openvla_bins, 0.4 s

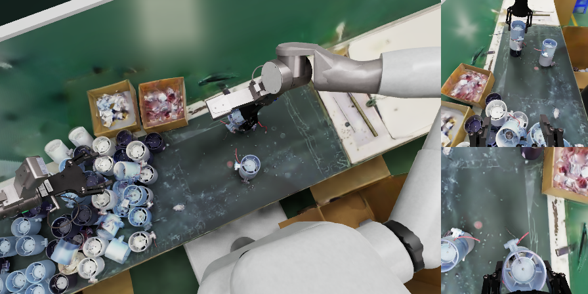R 51 -86 867, -32 26 91, -34 -93 14, 56. L -287 54 746, 75 -31 59, 50 84 -20, 70. Camera 983, 0 -23 -97

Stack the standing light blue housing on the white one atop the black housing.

129 127 132 128 129 127 147 128 128 128 128 128 128 255
